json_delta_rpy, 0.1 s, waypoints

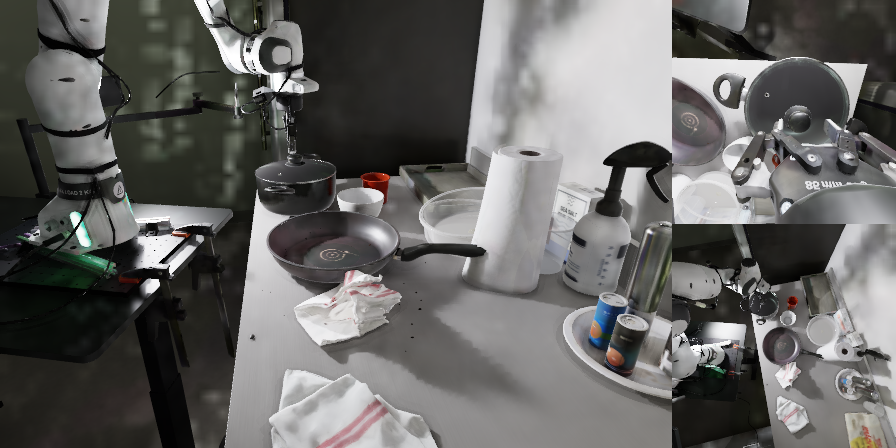R 306 463 176, -1 1 -100, -32 95 1, 73. Camera 671 -777 503, -17 90 -41, 98 18 -1

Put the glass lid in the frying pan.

{"arm": {"position": {"x": 3.9, "y": 1.8, "z": 0.4}, "rotation": {"roll": -0.7, "pitch": -0.6, "yaw": -0.3}, "grip": 0.81}}
